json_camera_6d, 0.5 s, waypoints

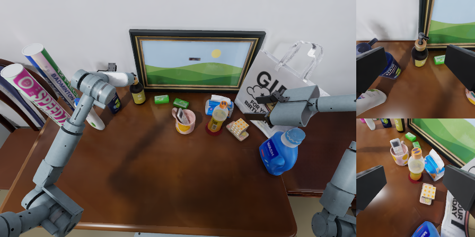R 282 -38 626, -55 0 83, 64 -64 43, 88. L -242 -170 722, 1 -24 97, 100 1 0, 88. Base. Head 0 57. Camera 785, 1 -54 -84
{"right": {"position": [0.282, -0.038, 0.626], "rotation": [-0.534, -0.769, -0.353, 0.640, -0.640, 0.426], "gripper": 0.088}, "left": {"position": [-0.242, -0.170, 0.722], "rotation": [0.009, -0.971, -0.238, 1.000, 0.010, -0.003], "gripper": 0.088}, "base": [0.000, 0.000, 0.000], "head": [0.001, 1.000]}

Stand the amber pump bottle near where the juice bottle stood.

{"right": {"position": [0.281, -0.038, 0.626], "rotation": [-0.534, -0.769, -0.353, 0.640, -0.640, 0.426], "gripper": 0.088}, "left": {"position": [-0.223, -0.180, 0.822], "rotation": [0.078, -0.955, -0.287, 0.993, 0.099, -0.059], "gripper": 0.088}, "base": [0.000, 0.000, 0.000], "head": [0.000, 1.000]}
